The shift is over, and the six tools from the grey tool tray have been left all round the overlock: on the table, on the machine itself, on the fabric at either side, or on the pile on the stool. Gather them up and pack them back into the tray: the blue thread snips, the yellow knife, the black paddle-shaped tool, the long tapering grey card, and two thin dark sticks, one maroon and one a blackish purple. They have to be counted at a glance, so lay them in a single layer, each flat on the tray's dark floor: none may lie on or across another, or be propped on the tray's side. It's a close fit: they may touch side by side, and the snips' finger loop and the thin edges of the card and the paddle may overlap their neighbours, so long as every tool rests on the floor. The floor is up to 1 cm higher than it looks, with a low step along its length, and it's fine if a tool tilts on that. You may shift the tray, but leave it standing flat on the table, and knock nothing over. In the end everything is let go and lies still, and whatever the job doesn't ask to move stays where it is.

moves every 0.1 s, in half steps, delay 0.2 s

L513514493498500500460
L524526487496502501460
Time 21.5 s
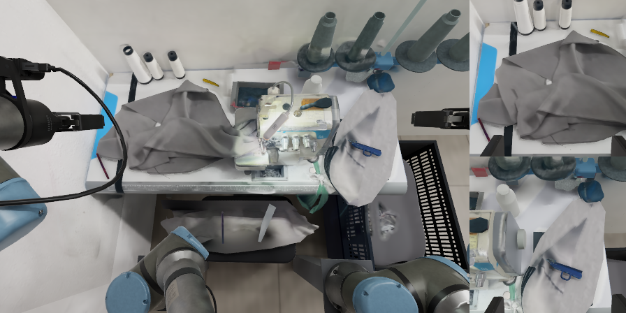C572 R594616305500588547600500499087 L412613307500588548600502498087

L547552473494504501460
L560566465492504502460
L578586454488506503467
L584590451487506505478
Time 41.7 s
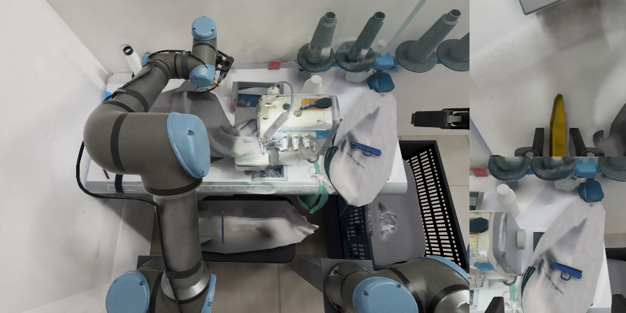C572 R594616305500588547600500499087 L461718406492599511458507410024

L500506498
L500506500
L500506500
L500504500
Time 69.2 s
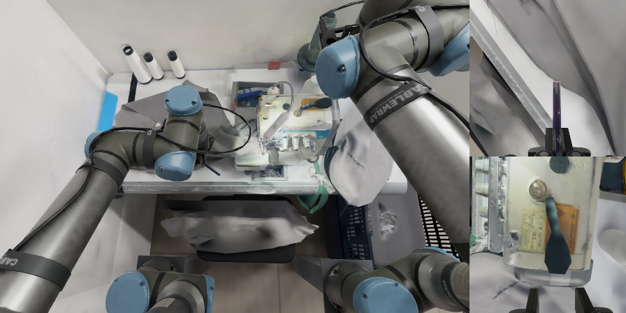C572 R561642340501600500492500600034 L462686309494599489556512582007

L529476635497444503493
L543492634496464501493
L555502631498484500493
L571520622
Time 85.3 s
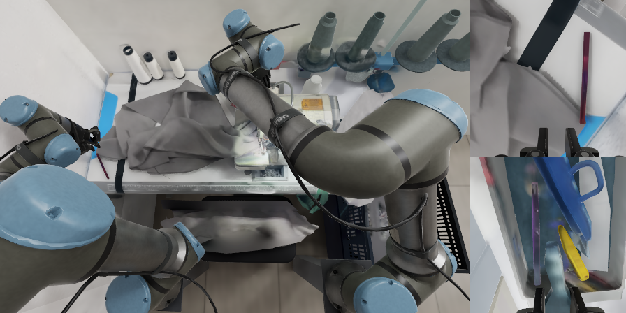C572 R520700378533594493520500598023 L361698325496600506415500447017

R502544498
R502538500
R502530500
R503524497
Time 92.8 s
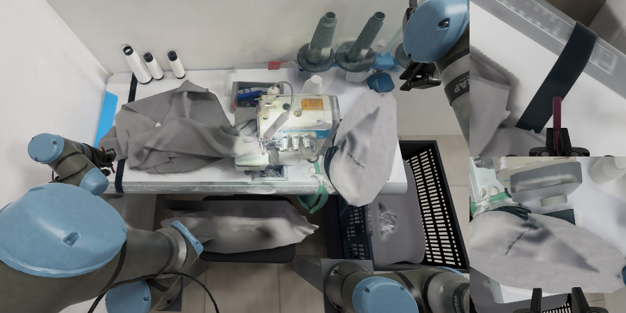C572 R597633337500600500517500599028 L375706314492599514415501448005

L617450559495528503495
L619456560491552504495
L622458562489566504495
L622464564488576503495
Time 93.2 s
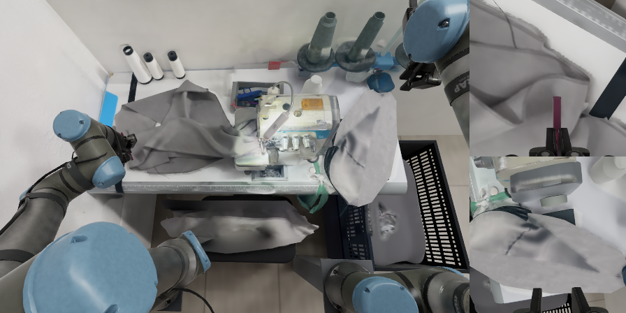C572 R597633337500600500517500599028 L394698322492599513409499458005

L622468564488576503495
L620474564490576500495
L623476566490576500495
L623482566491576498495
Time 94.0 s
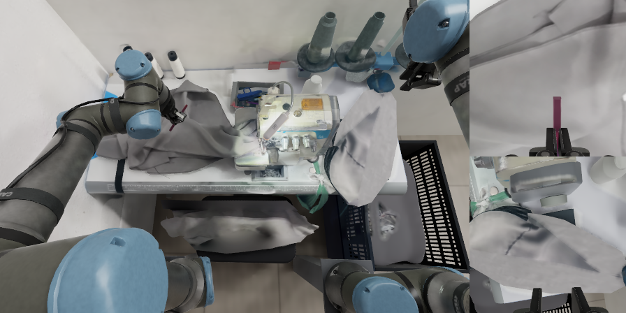C572 R597633337500600500517500599028 L441689347500600503416499554005

L627506567495576495495
L624516563494578493495
L624518563494578491495
L624528561496576491495
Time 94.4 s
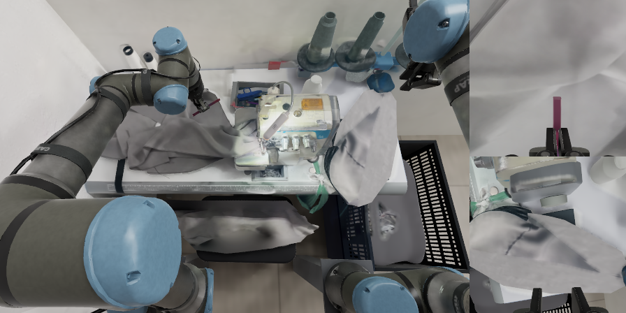C572 R597633337500600500517500599028 L461689357503600499445503584005

L626530561498576490495
L616534553500570490495
L606532547500564490495
L579526534498548492495
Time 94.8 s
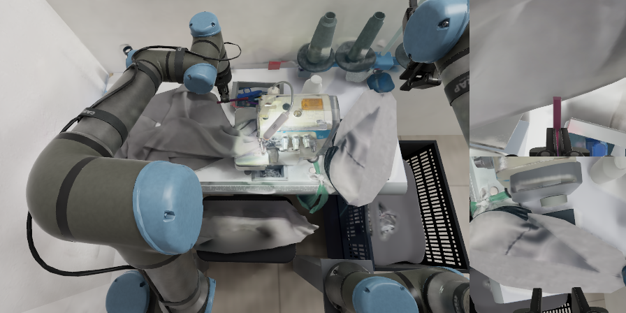C572 R597633337500600500517500599028 L483694368507600494490507599005

L561520528499536494495
L530510514499518496495
L514506507502508498495
hold
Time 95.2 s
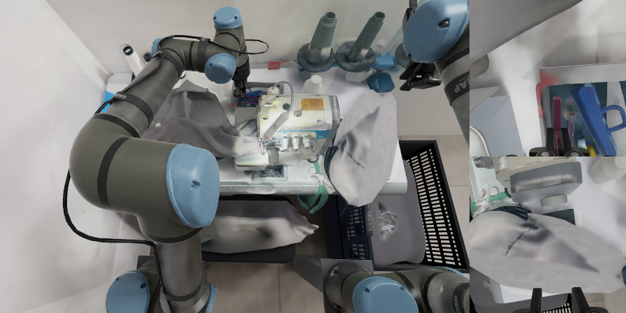C572 R597633337500600500517500599028 L498699374510599490521507597005

hold
hold
hold
hold
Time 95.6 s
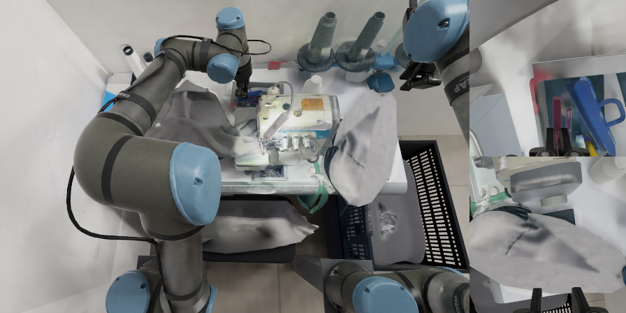C572 R597633337500600500517500599028 L498699375510599491522507597005

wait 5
L508506500
L519514502
L513530501
L500542500
L489544498
L491542498
L496534499
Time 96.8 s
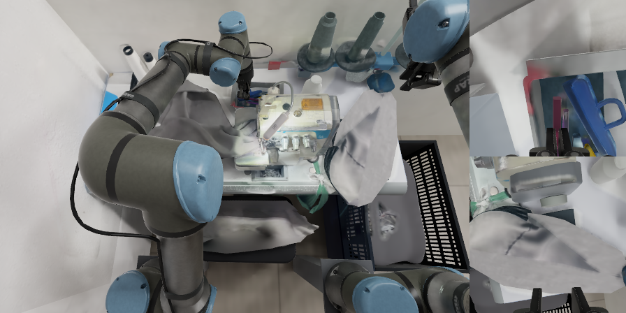C572 R597633337500600500517500599028 L499705375510599491522506597005

L498530498
L500522498
L500520498
L500514498
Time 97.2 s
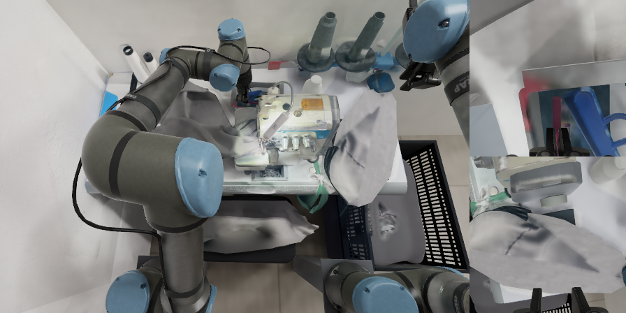C572 R597633337500600500517500599028 L499709375510599491522506597005

L500510498
L500506500498500500514
L500504502
L500504502
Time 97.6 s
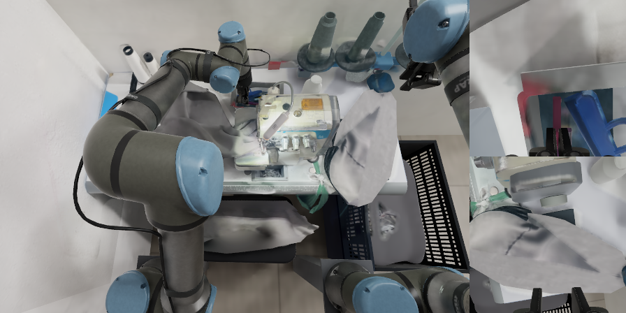C572 R597633337500600500517500599028 L499710375510599491522506597005

L500502500500500500494
L500502500500500500491
L500502500500500500491
hold
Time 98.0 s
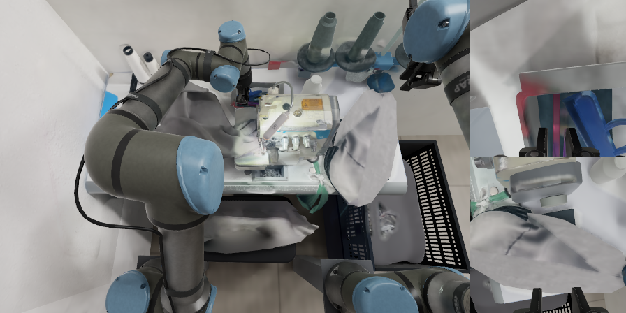C572 R597633337500600500517500599028 L499711375510599491522507597010

hold
L500486500
L500470500
L510456508
L520450518
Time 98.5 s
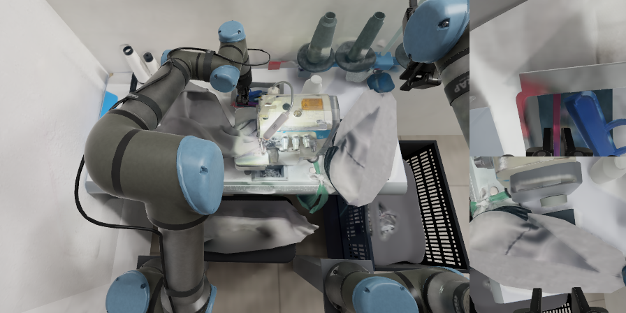C572 R597633337500600500517500599028 L499709375510599490522508597010

L540438532505500503540
L552432540506500507540
L562422540514500515540
L560420532516500519536
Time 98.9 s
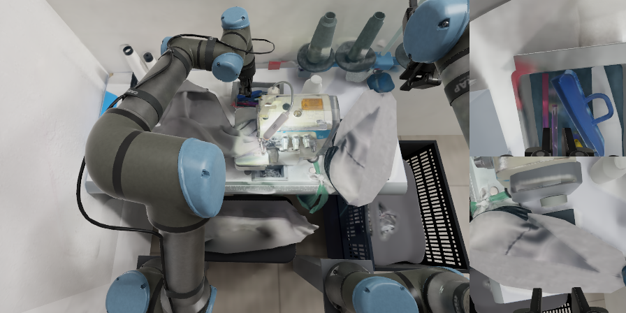C572 R597633337500600500517500599028 L504698380509599492522506597023

L553432517513500514525
L542446513505500505513
L524474505
L513488501
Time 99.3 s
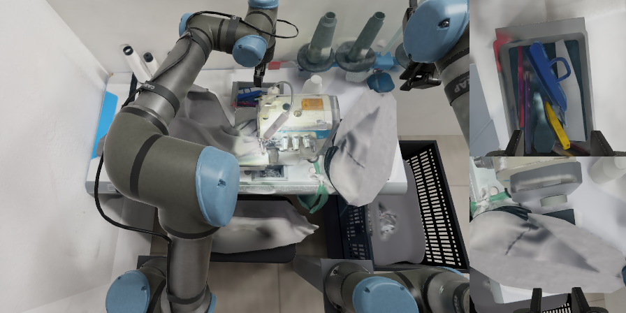C572 R597633337500600500517500599028 L513686385500600500521500598060

hold
hold
hold
hold
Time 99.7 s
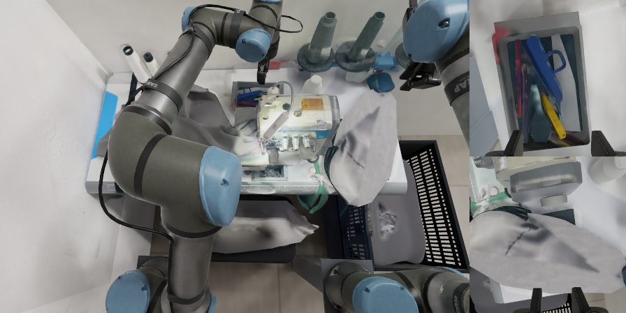C572 R597633337500600500517500599028 L515685385500600500521500598060

hold
hold
hold
hold
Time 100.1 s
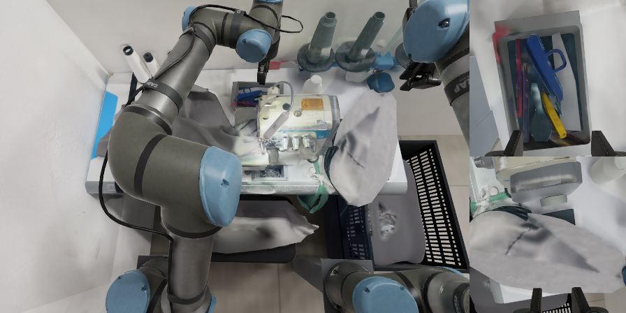C572 R597633337500600500517500599028 L515685385500600500521500598060

hold
hold
hold
hold
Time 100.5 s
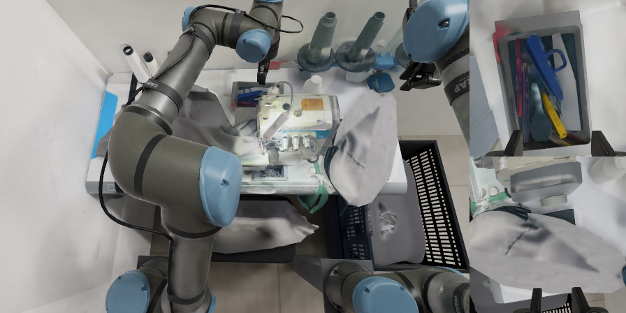C572 R597633337500600500517500599028 L515685385500600500521500598060

done
